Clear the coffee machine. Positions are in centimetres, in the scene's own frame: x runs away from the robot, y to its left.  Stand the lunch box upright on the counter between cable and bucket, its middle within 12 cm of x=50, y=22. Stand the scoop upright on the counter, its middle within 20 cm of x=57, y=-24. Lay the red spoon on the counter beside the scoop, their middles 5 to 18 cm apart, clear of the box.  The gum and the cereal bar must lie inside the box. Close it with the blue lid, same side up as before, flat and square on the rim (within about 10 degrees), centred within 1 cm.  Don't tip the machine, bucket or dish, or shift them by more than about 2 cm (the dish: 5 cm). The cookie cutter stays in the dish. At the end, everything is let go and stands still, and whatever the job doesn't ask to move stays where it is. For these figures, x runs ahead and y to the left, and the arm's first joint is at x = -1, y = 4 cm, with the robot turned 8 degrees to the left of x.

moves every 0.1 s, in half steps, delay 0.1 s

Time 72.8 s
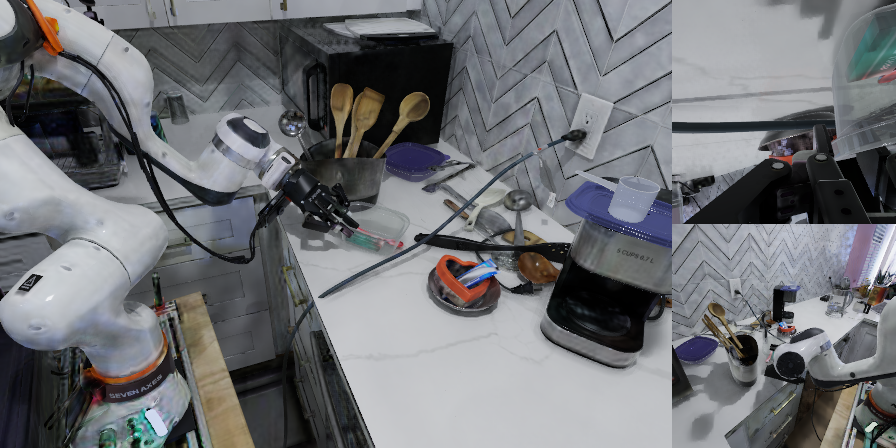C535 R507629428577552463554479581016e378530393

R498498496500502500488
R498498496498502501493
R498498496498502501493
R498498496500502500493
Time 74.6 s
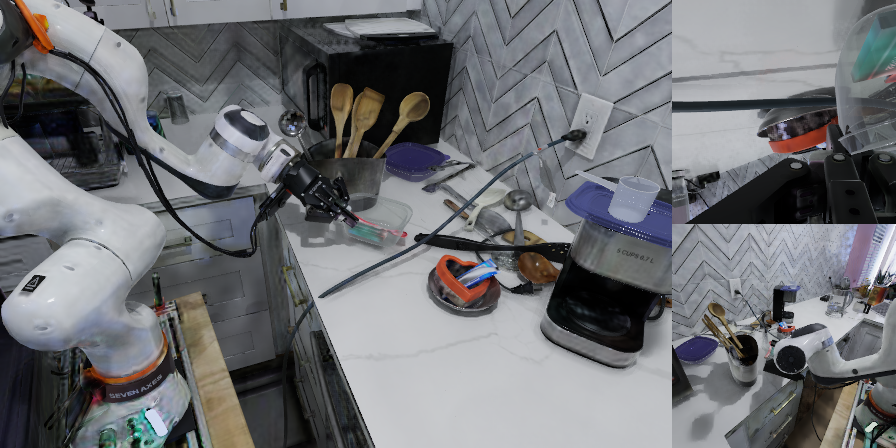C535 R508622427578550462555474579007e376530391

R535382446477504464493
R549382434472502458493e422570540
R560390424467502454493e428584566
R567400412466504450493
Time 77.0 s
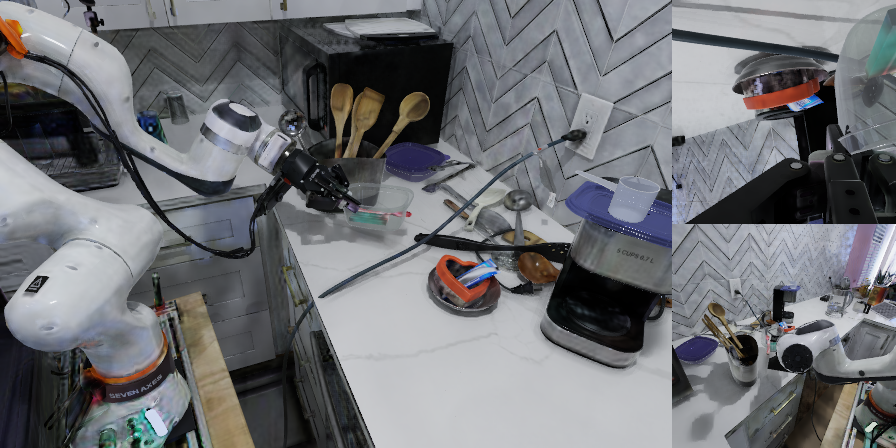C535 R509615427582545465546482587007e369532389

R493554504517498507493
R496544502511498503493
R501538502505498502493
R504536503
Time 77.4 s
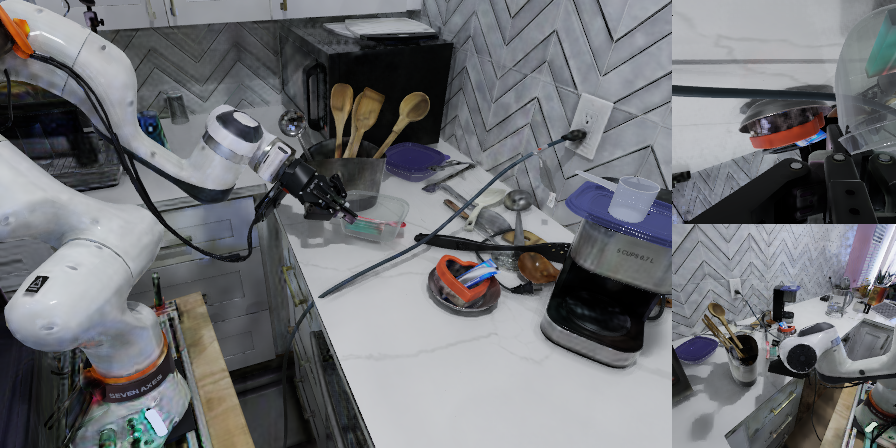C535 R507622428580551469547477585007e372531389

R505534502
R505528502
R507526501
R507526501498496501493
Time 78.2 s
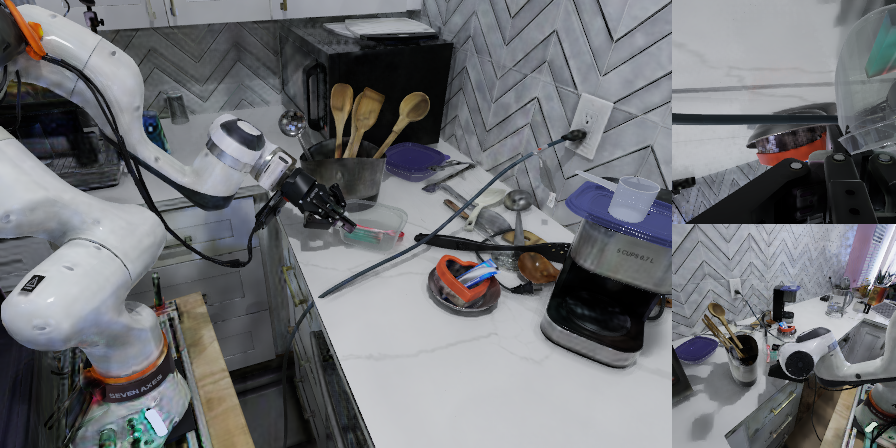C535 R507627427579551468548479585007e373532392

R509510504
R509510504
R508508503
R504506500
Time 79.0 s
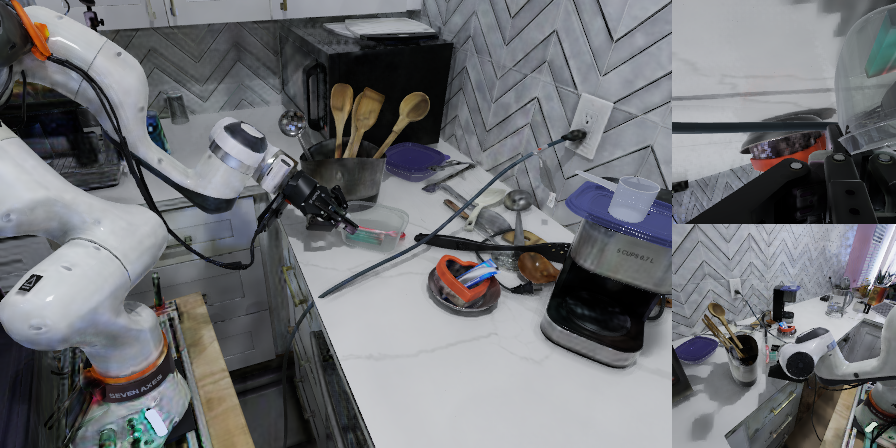C535 R508629428580551470546478586007e374532394

hold
R497500499500500500523
R497500499500500500523
R497500499500500500522
R497500499500500500513
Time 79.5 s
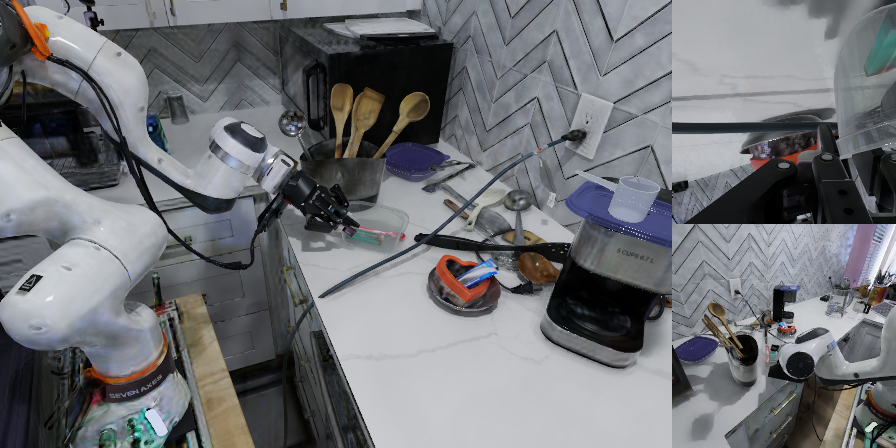C535 R508629428580551470546478586021e374532394

hold
hold
hold
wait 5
R496476497
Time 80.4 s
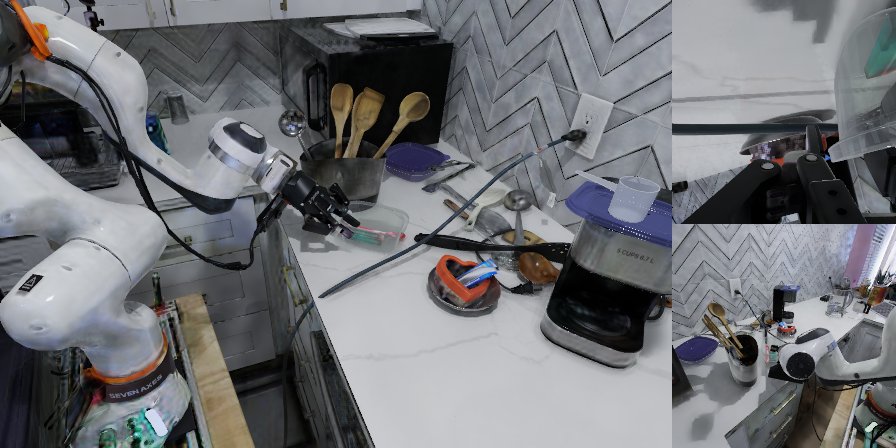C535 R508629428580552470546478586030e374532393

R491452496
R488434495501500506500
R489426492499502512500
R498444496504504525500
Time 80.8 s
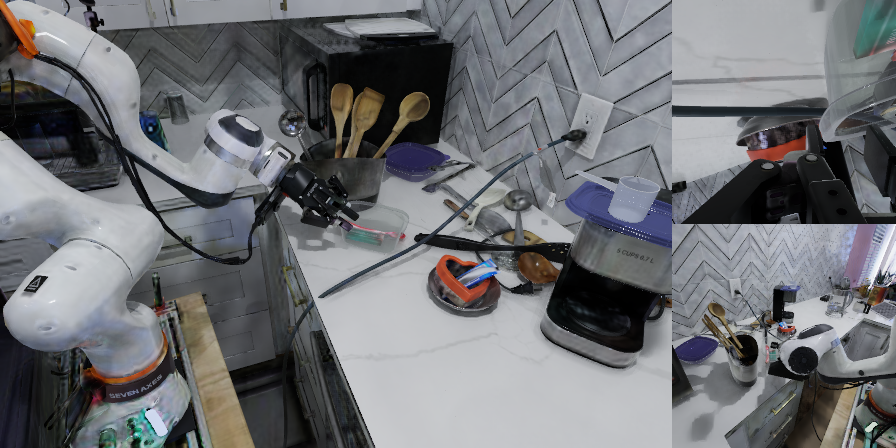C535 R507623429580552471546476585030e373530388

R510466502509508536500
R520484508514508545500
R525496514518510552500
R527504518518508556500
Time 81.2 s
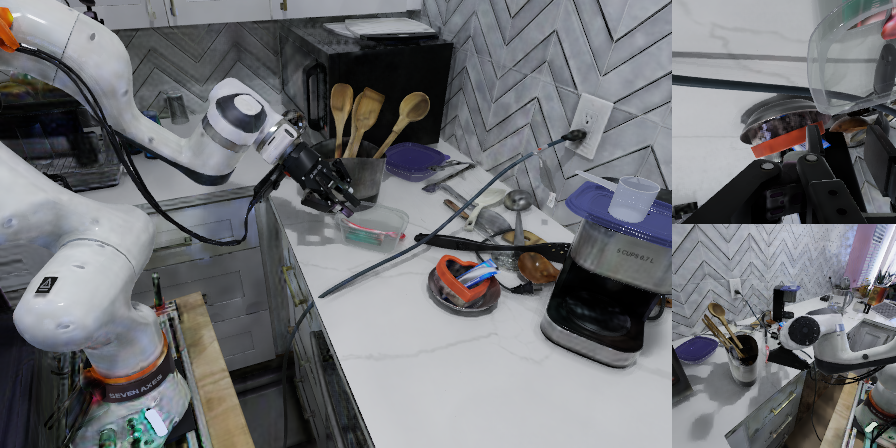C535 R508616428573563473551476582030e376526380

R527506522518508558500
R526508525518508558500
R527506527521506559500
R525504527521506559500
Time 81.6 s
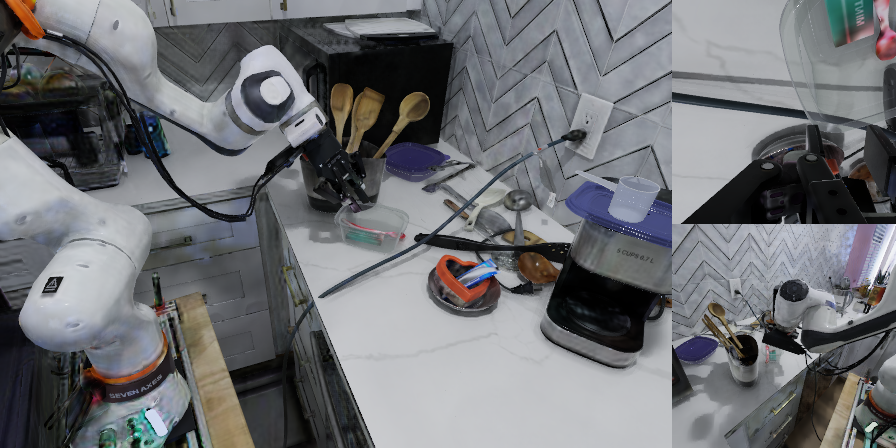C535 R512615430554581478561480577030e389520375

R525502527520506557500
R524500530520504557500
R523500531520504553500
R518500527516500544500
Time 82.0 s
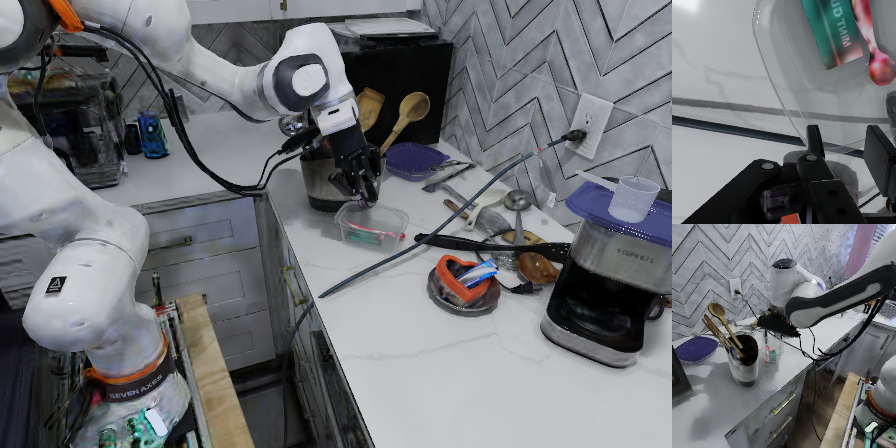C535 R515614432532594486569487572030e401518374

R515500524515500537500
R512498523514500536500
R509496522514500536500
R507494519511498530500
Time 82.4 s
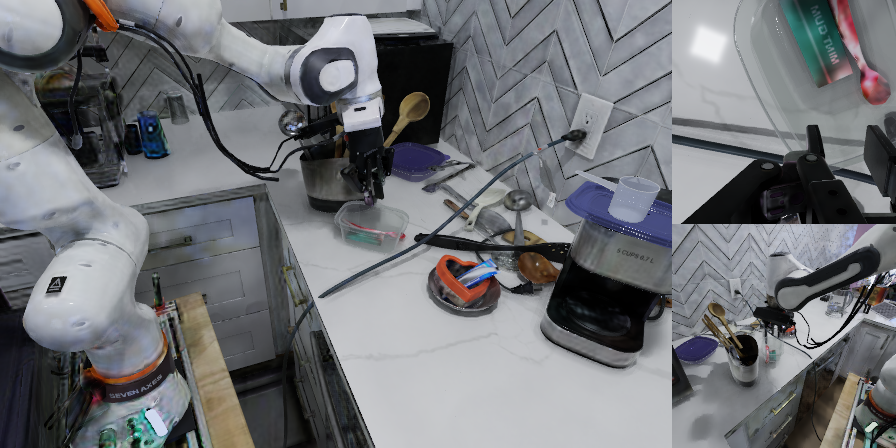C535 R518614434515599493573494568030e412517374

R509494518512498528500
R508496516513498529500
R505496513510498524500
R505496511507498519500
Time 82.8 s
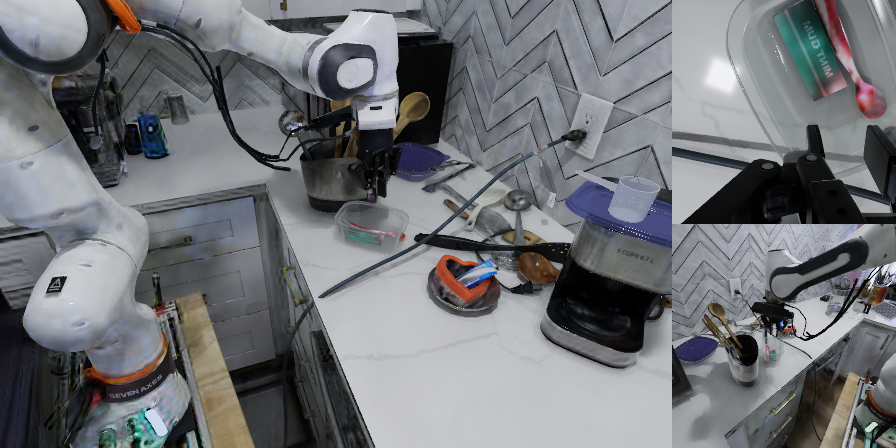C535 R519614436507600497574497567030e417517374

R502496508505496513500
R499496507503496510500
R496496505503496510500
R496496505503496510500
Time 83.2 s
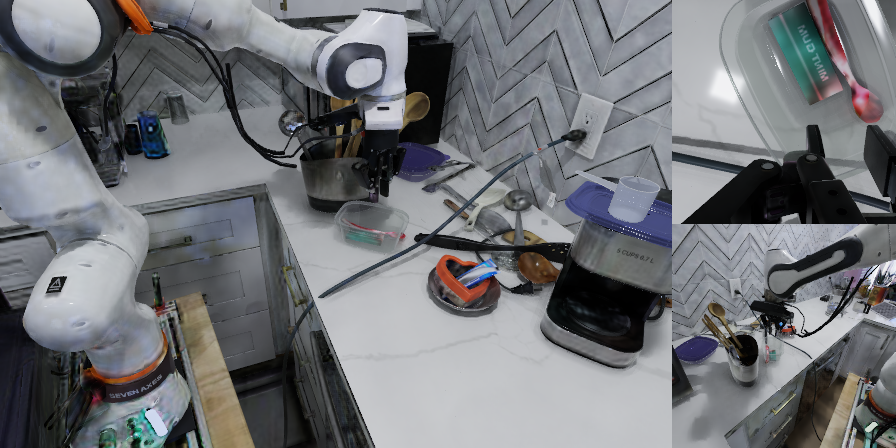C535 R520614436504600498574498567030e420518374

R497496504502496508500
hold
hold
hold
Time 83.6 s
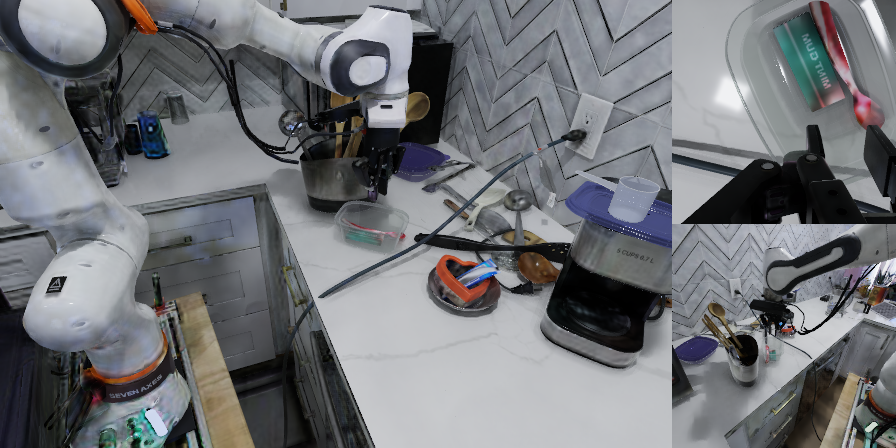C535 R520613437500600499573500568030e421518374

hold
hold
hold
hold
R501508502504492495478
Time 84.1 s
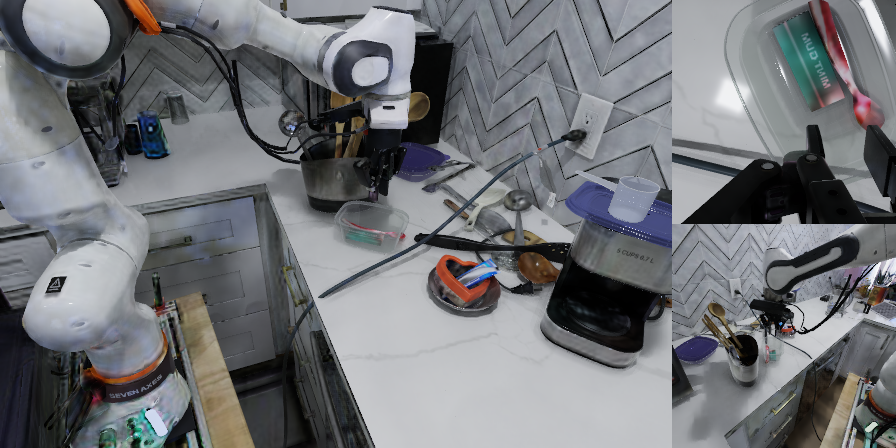C535 R520613437499600499573501568030e422518374

R504516503508486494478
R507528505512474489481
R509540504518466486491
R508548503520462483500
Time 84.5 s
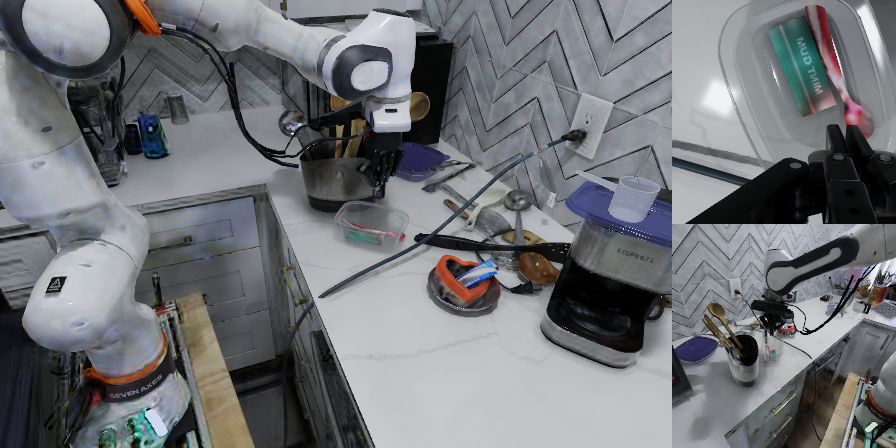C535 R521616439501600505565496576007e422518374

R507552501521460480500
R506550499521458480500
R504546500519458479500
R503546501515464481500
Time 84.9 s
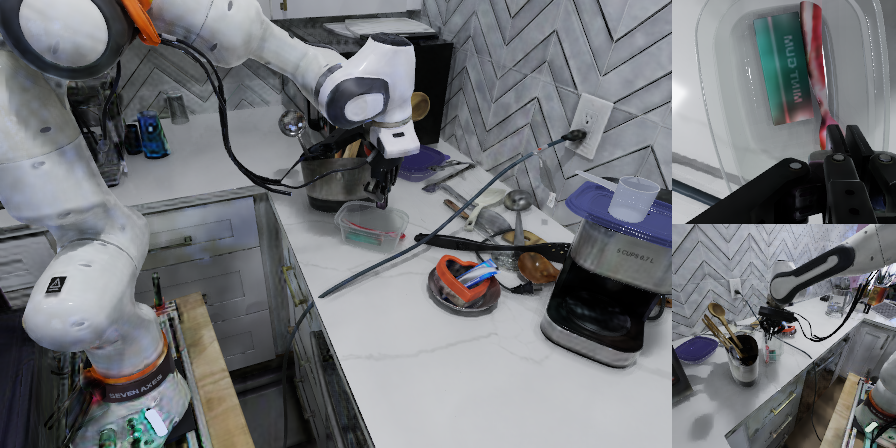C535 R523622440504599516549484586007e422518374

R501550506513472482500
R500552509509482486500
R500550509504490491500
R502546508503494492500
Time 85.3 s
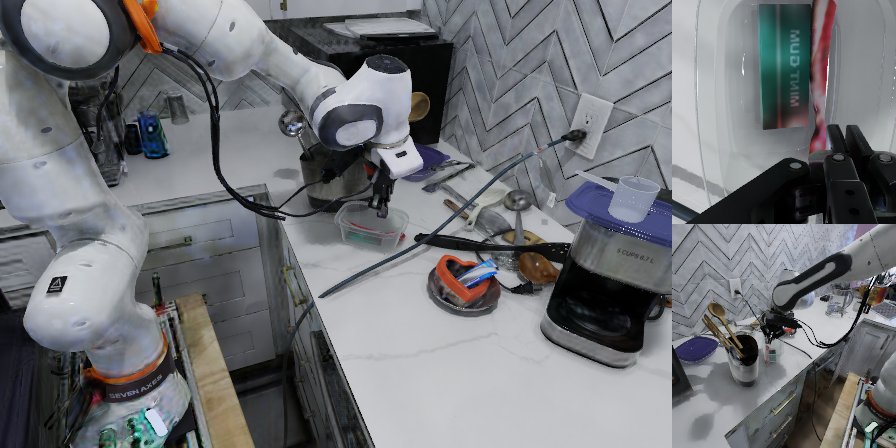C535 R523629441507597523535476590007e423518374

R504534507502498495500
R502530508
R501526506
R502526508501500493500
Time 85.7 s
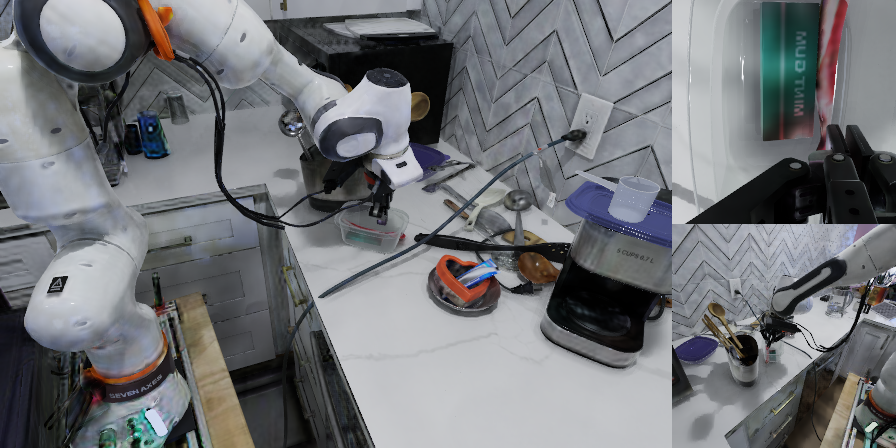C535 R524633442507597524534475591007e426519374

R502526508501500493500
R501528506499500494500
R498524505
R500518504
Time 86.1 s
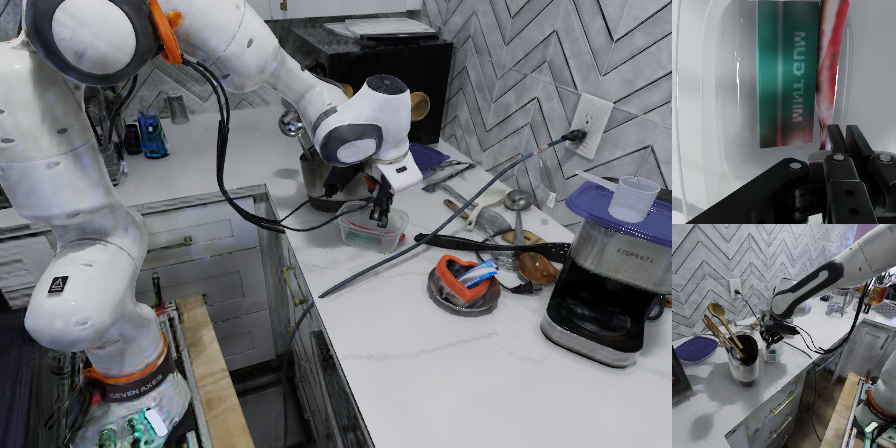C535 R524636443507597524534475591007e428519375

R499514503499500494500
R499510503499500494500
R499508503499500494500
R498508501499500494500
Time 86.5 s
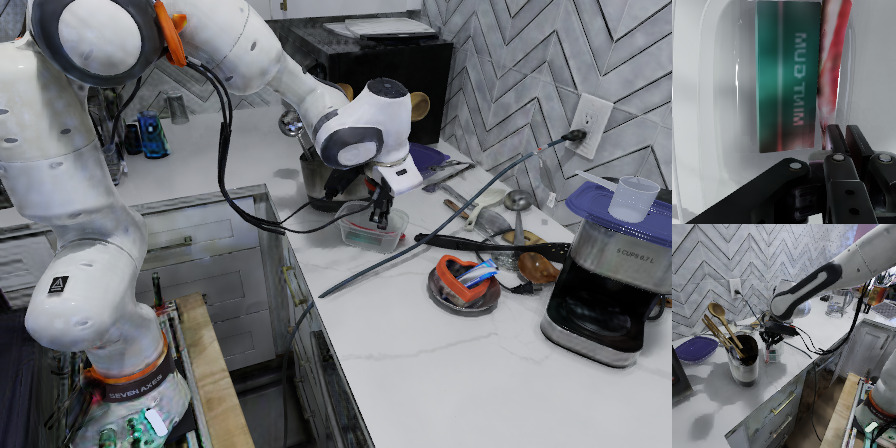C535 R524637443507597525534475590007e429519375

R498506501
R497506499
hold
hold
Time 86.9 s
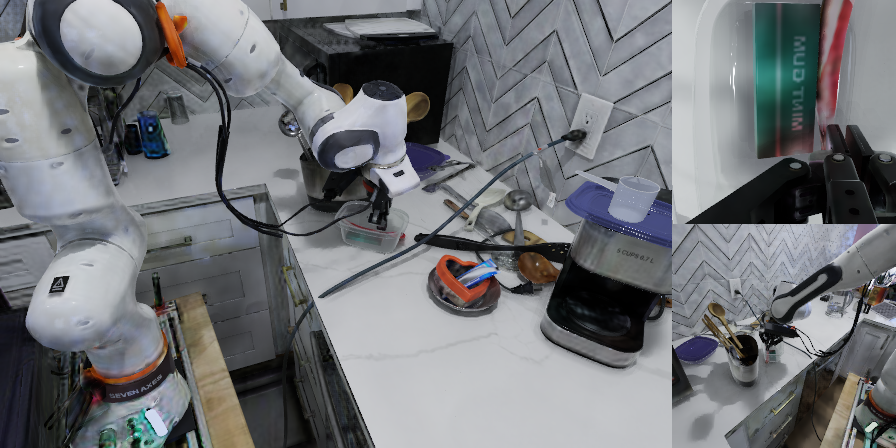C535 R524638444509596525533474591007e429519375

R500498496
R501496497
R501496497
R501496497
R499496498
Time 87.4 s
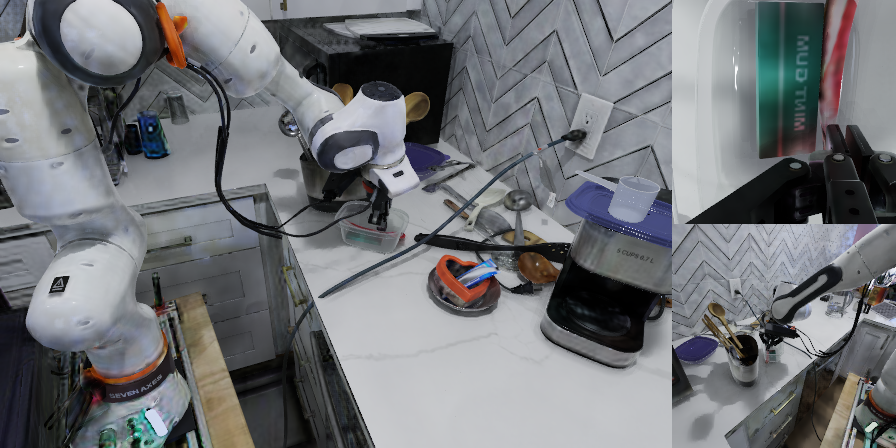C535 R524638443509597524533474591007e429519375

hold
hold
hold
hold
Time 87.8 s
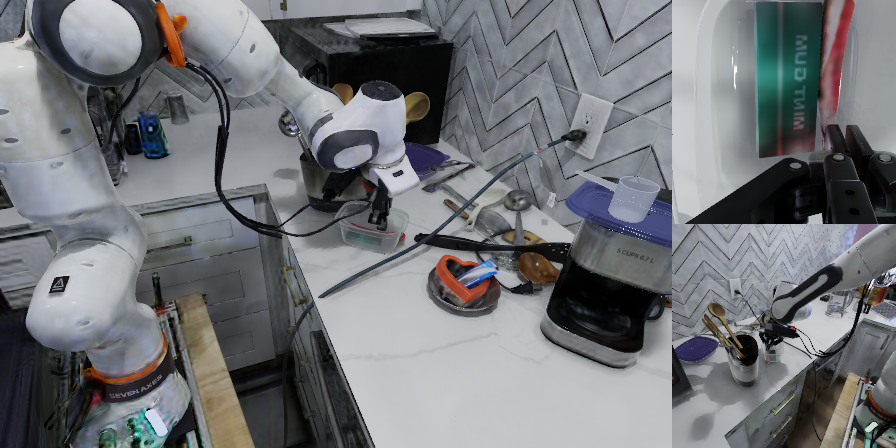C535 R524638443509597524533474591007e429519375

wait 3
R502504499
R505506502
R506510504
R507514505
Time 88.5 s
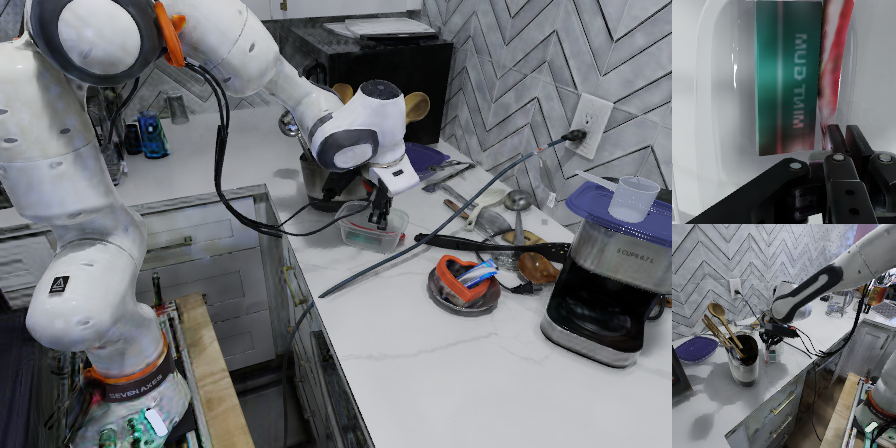C535 R524638443510597524533474591007e429519375

R510518506
R511520508
R511524508
R511524508
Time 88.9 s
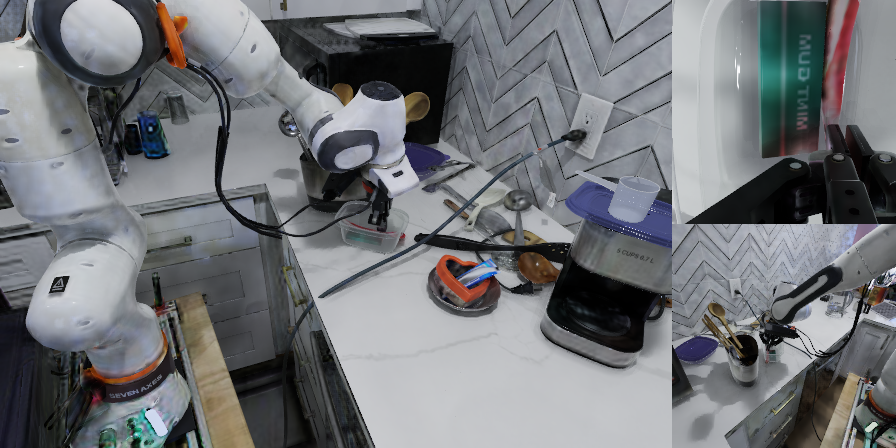C535 R524639443509597523533475591007e429519375

R511520508
R511516508
R511512508502502499505
R511510508502502499505
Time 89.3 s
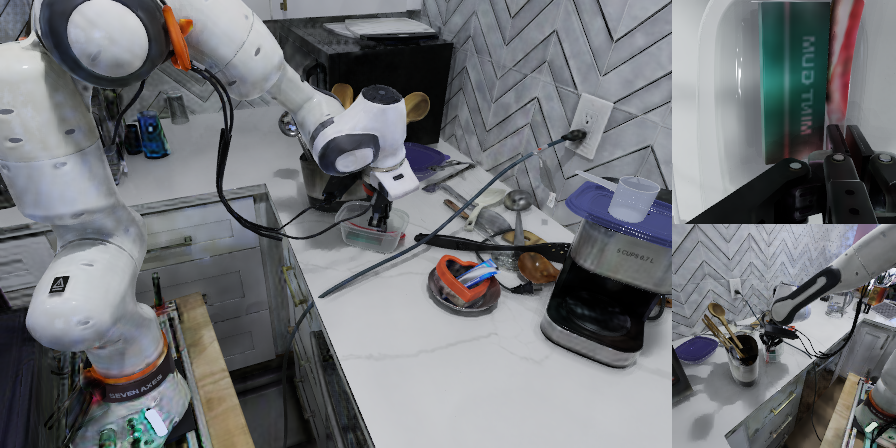C535 R524640443509597523534475591008e430520375

R508510507
R506508508
R504504507
R503502505
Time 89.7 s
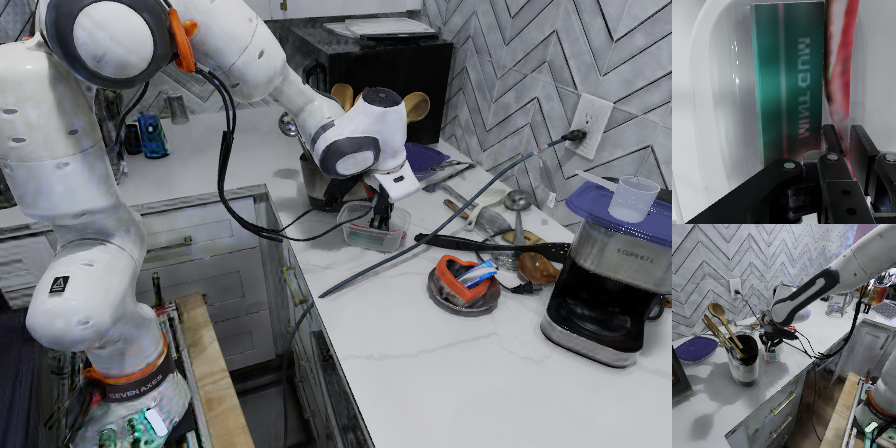C535 R525641443510597524534474590012e431520376

R502502504
hold
hold
hold
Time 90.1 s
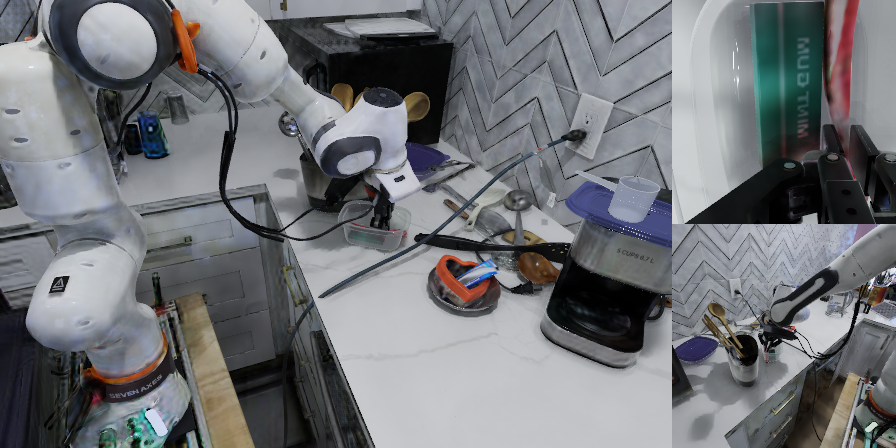C535 R526641444510597524534474590012e432520376

R498506496
R497508495
R495512494
R495514494
R495514494
R495514494
R495514494
R495514494
R495514494
R495514494
R495514494
R495514494
R495514494500498500487
R495514494500498500487
R495514494500498500491
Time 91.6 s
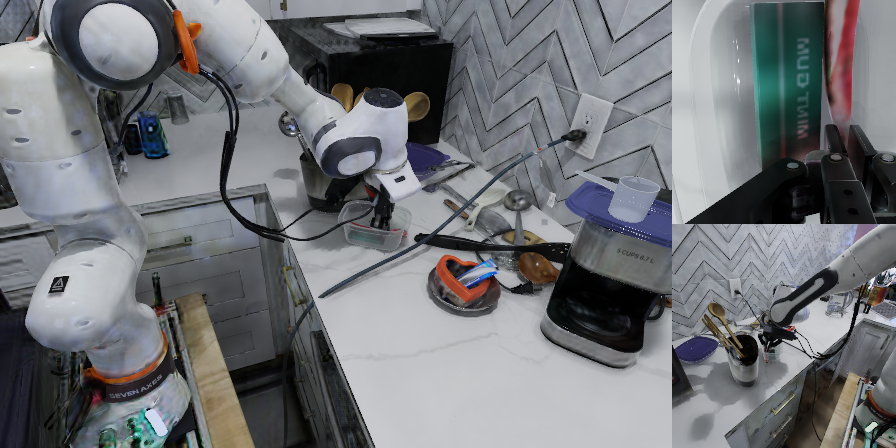C535 R526641444510597524534474590008e432520376

R494512492500498500492
R494512492500498500492
R494512492500498500492
R494512492
R494512492
R494512492
R494512492
R494488488
R492464484
R488432477
R486402473
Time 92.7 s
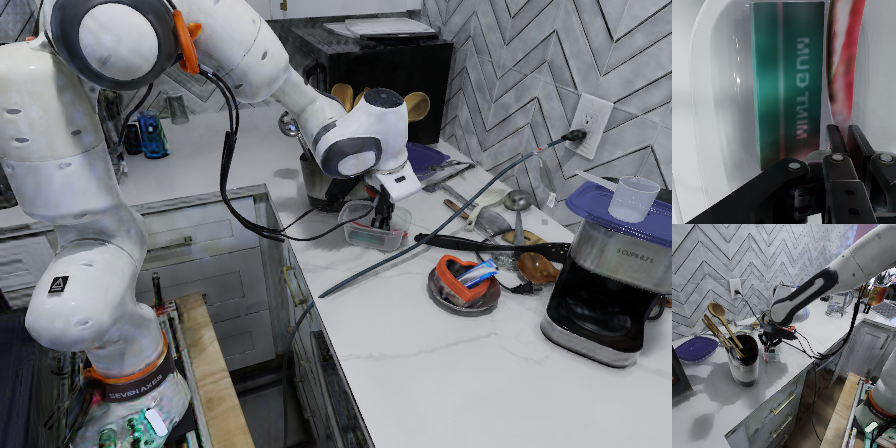C535 R526641444510597524535474590008e431520375

R486380469
R486370469
R496392448
R506416429
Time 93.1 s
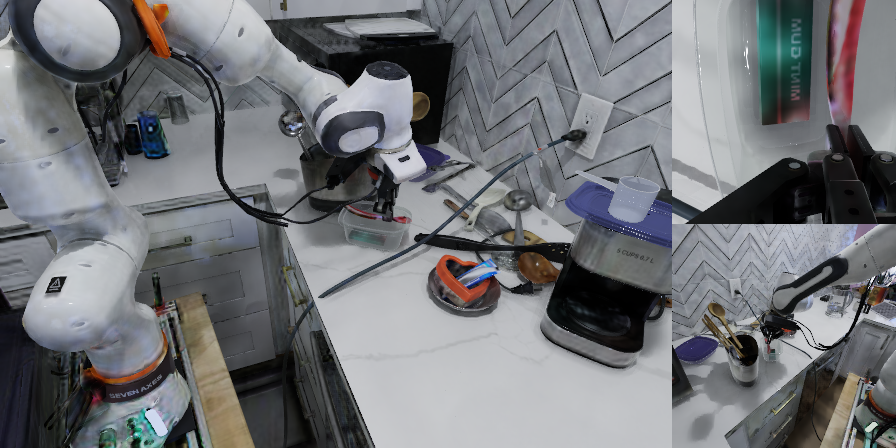C535 R527628440510597523535475590008e424518374

R513440424503494501492
R513462415504494503492
R508476415504492503492
R504482412505492502492
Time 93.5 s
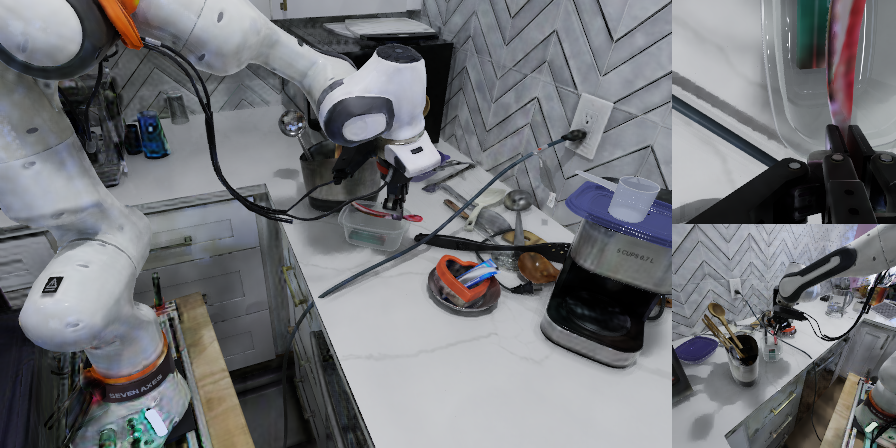C535 R531622428511597521535476591008e420517372

R501484410505492502492
R499484406507490501492
R496484405507490501492
R495484406506490499492
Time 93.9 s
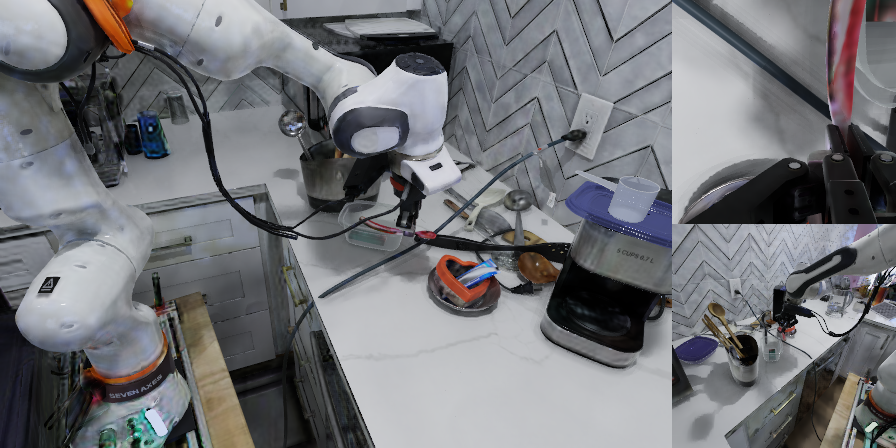C535 R535622414509597522534477591008e421517370

R493484407506492499492
R492484410506492499492
R492484410506492499492
R493484412506490499492
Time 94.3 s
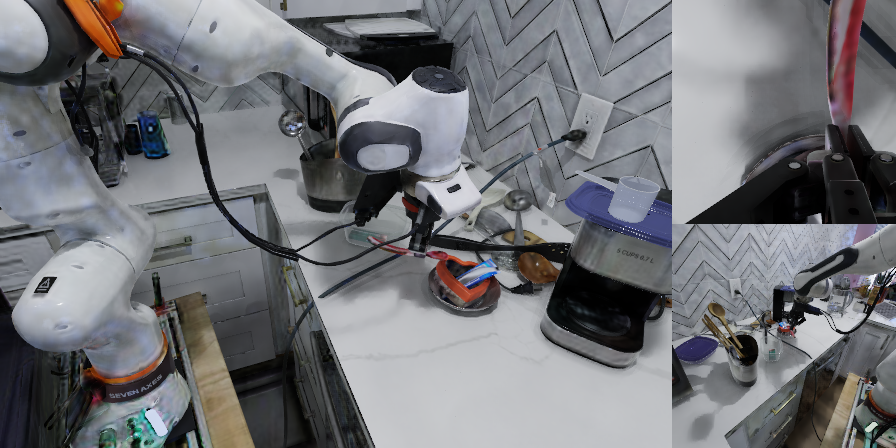C535 R537623399509597522533477592008e421517368

R496484412506490499492
R496494414506490499492
R500504417506492499492
R500510430506492499492
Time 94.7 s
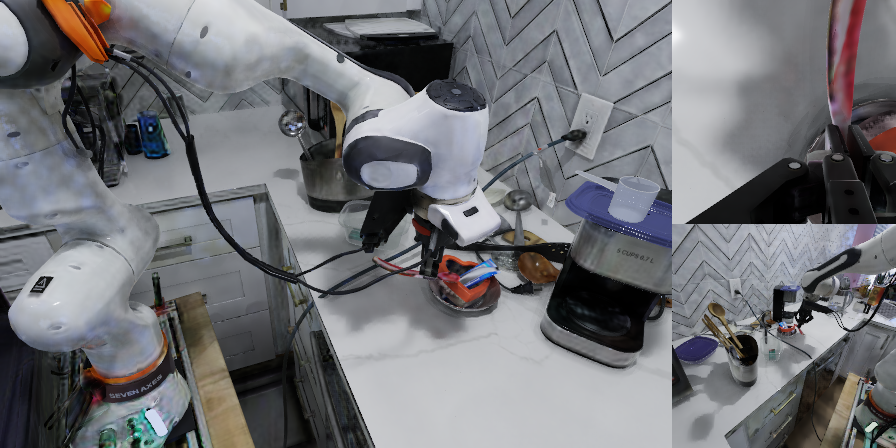C535 R539624384508597521531477592008e422517367

R500530444507492501492
R501542454506492499492
R502538470508494498492
R504538478507494496492
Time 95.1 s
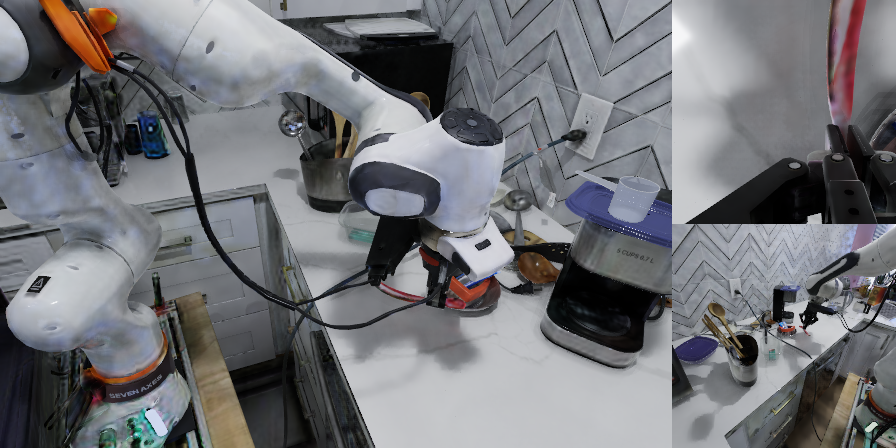C535 R539630374506597522530477593008e426518365

R503532485506496495492
R503526487506496495492
R502520490505496493492
R501512493505496493492
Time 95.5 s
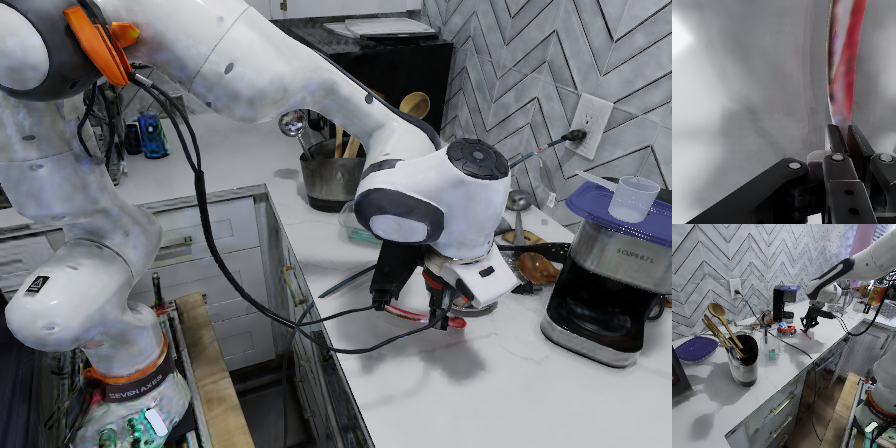C535 R540637371505597522530477593008e431519364

R500508496505496493492
R501506497505498493492
R499504498506498495492
R499500498506498495492
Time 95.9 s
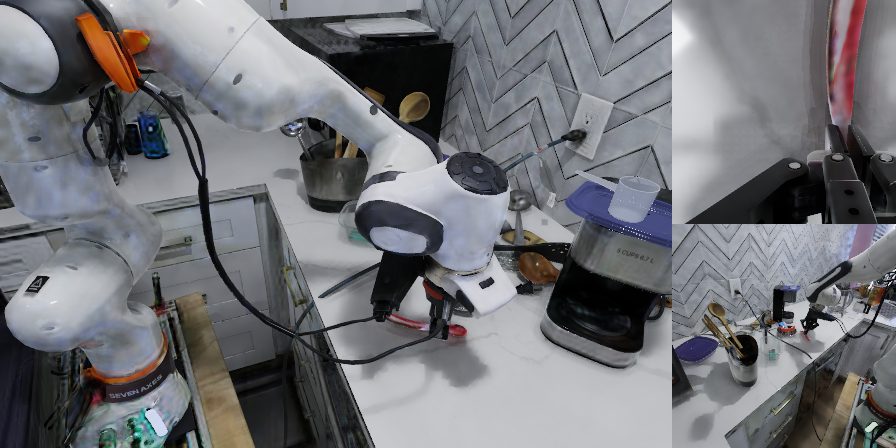C535 R540640370505597522529477593008e433519363

R499500498505496493492
R500502500505496493492
R498500501505496493492
R498496501505498493492
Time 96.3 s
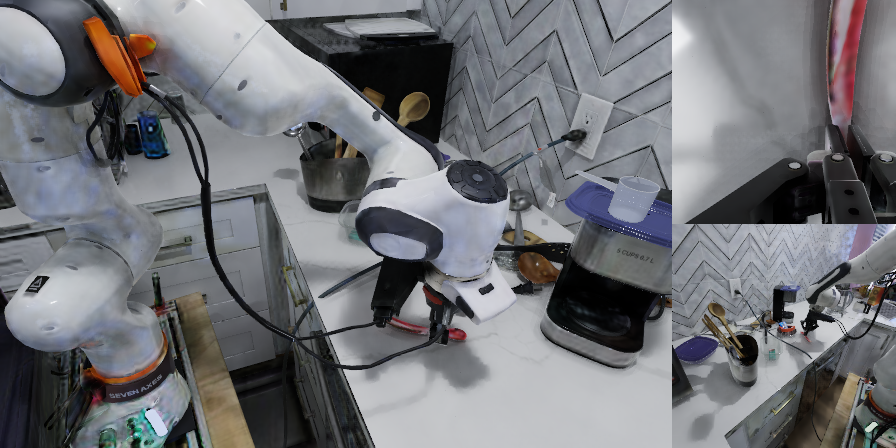C535 R541642369505597523529477593008e434520363

R496492502504498494492
R496492502504498495492
R496492502504498495492
R496492502504498495492
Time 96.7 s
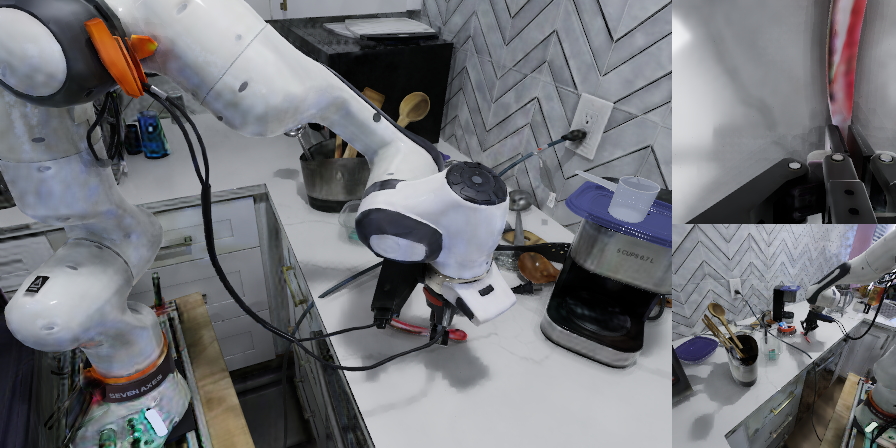C535 R541642369506597523529477593008e434520363

R496492500504498495492
R494492501
R494492501
R495492503
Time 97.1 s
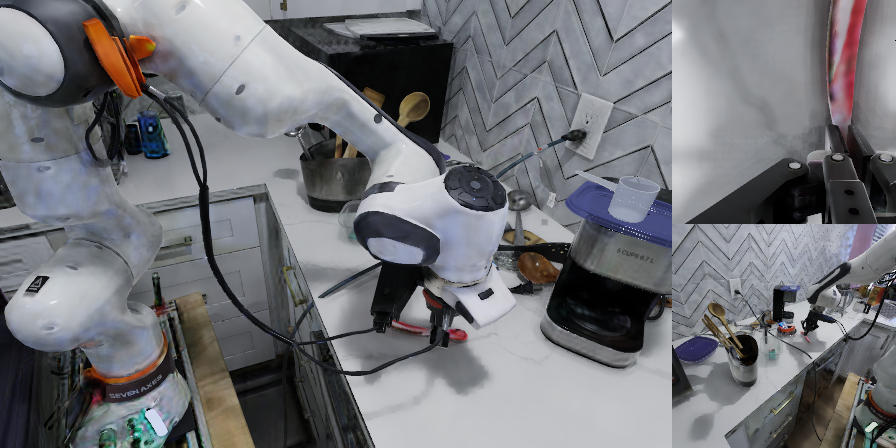C535 R541642369507597525528474592008e434520363

R496492505
R498494505
R499496503
hold
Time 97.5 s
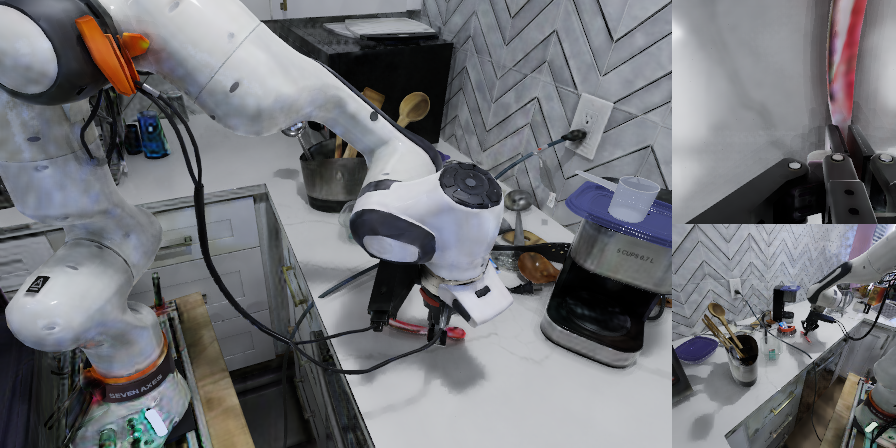C535 R540642370508597525528474593008e433519363

hold
hold
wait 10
R503502501500500500514
R503502501500500500509
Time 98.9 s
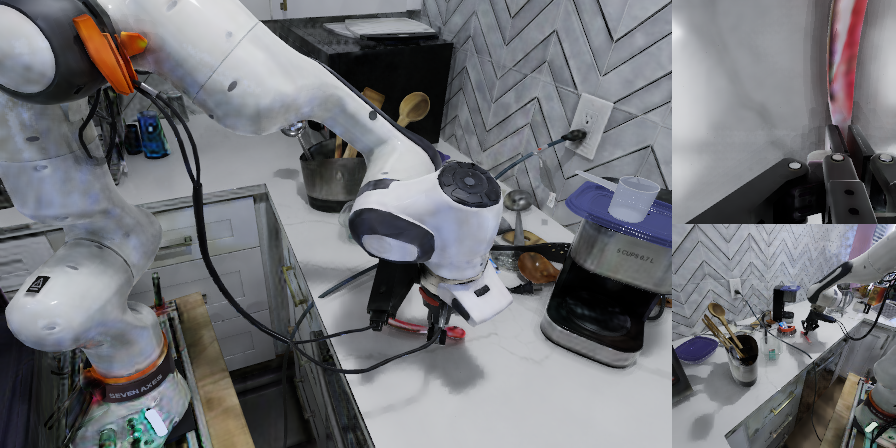C535 R540641370508597525528474592008e432519363

R503502501500500500508
hold
hold
hold
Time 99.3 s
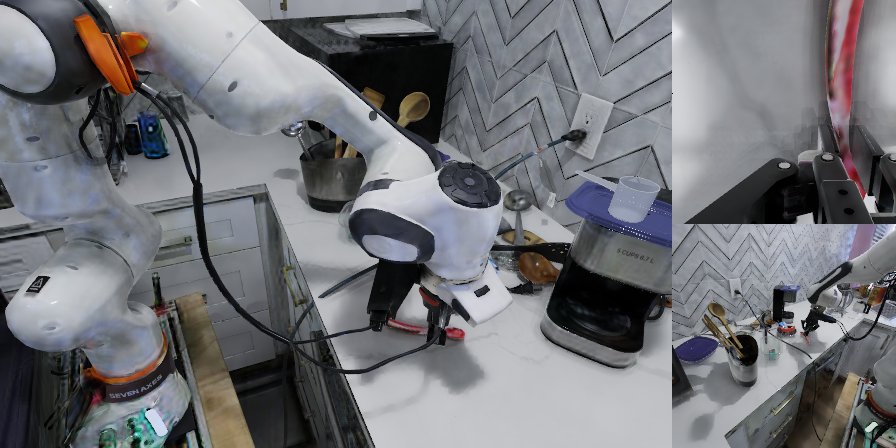C535 R540642370508597525528474592016e432519363

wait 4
R503472501
R503446501
R509412500496502497500
R508386498492506497500
R520364494483514493500
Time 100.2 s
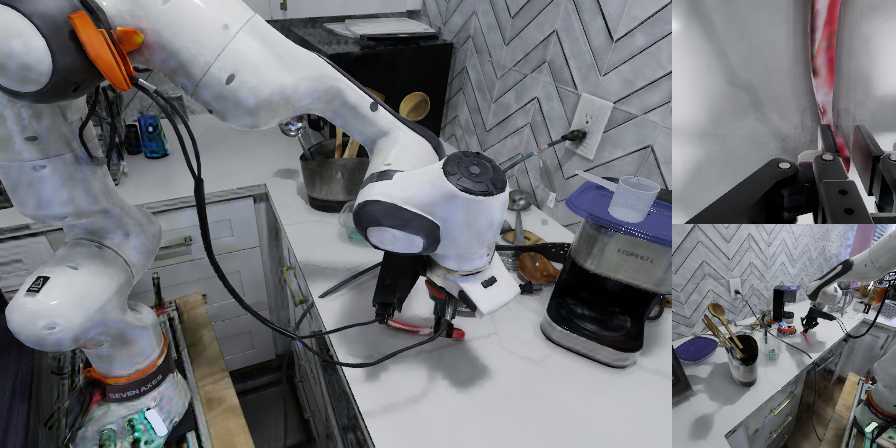C535 R543636370510596525528473592016e431519364

R530352493476520488500
R539348493471524483500
R543348492469526482500
R543352487469528482500
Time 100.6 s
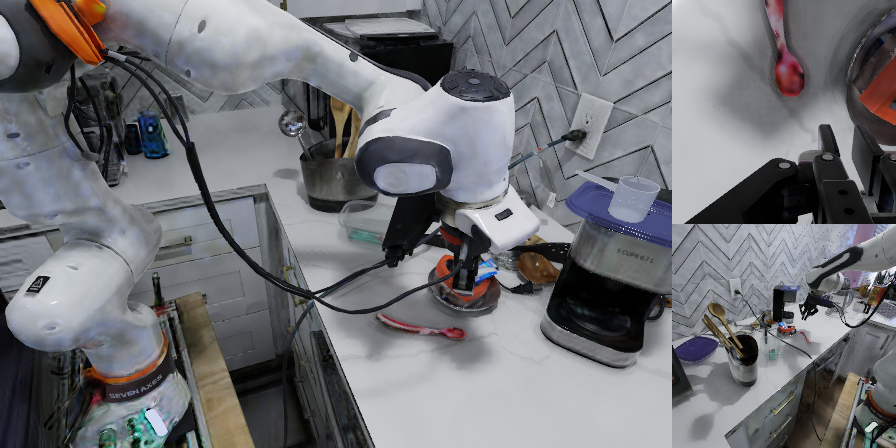C535 R551615371521597514534479592016e423517365

R546354481469528482500
R549356477469530484500
R551356476468530485500
R560358476468530485500
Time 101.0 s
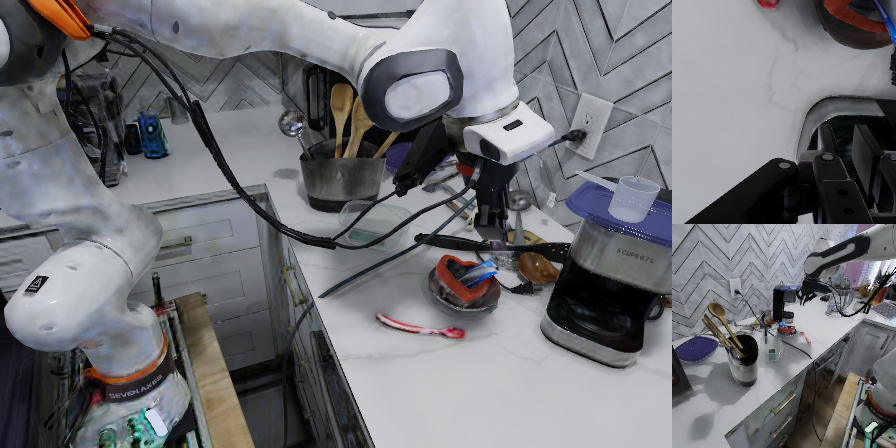C535 R560593371534594497544487589016e420517367

R571362477469530482500
R591376476471528483540
R609388476473528487540
R611418475479524490540
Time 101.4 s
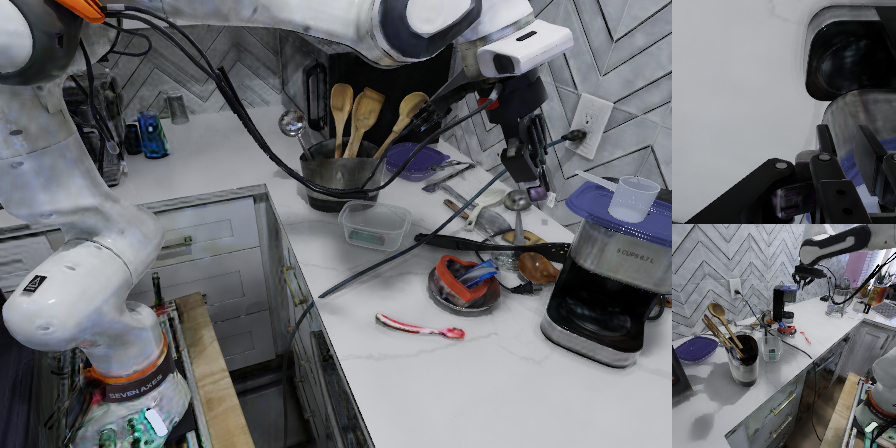C535 R570571371543588479553494584023e423517368

R602442475484520495537
R587460476490516498528
R569470476491512500518
R553472480493510499509
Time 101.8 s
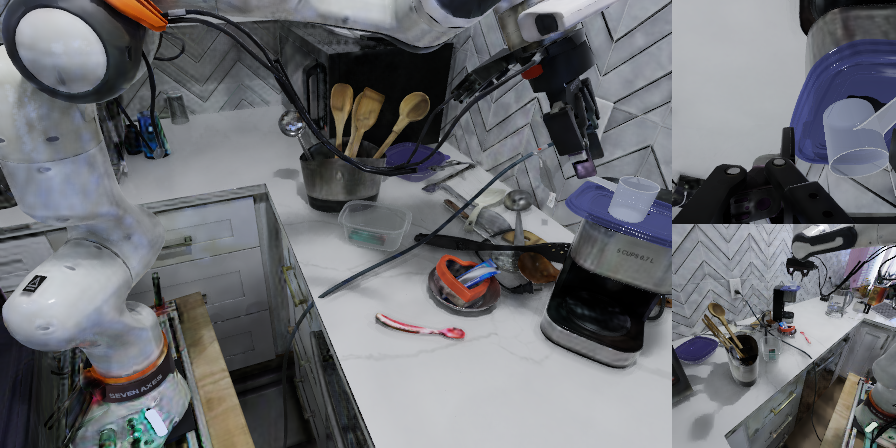C535 R583563370545584470559497581061e436520367

R541474483493510499500
R531478486493508499500
R525480487492508502500
R520482485492508502500
